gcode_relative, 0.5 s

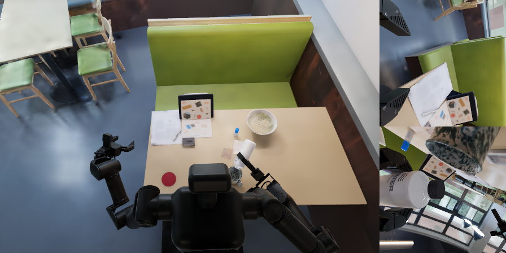R 340 -222 178, 80 59 8, -33 32 89, 66. L 481 464 139, 76 -29 -59, -36 -93 0, 108. Camera -171 49 1343, 52 1 -85, -2 -100 -2

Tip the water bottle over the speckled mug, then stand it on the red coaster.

T1 G91 G1 X0.9 Y-0.5 Z3.0 A6.2 B9.4 C0.7 S26.0
